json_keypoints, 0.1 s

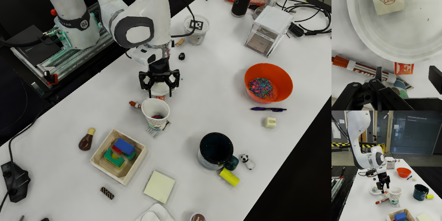R 461 4 48, 25 -24 -94, 69 73 0, 69. Camera 783 -306 764, -32 34 -88, 73 68 -1
{"arm": {"points": [431.5, 32.5, 160.8, 430.2, -28.5, 48.3, 491.7, 36.4, 47.9]}}

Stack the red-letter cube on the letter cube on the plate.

{"arm": {"points": [437.2, 24.7, 145.7, 438.1, -36.2, 33.1, 497.1, 30.5, 32.8]}}
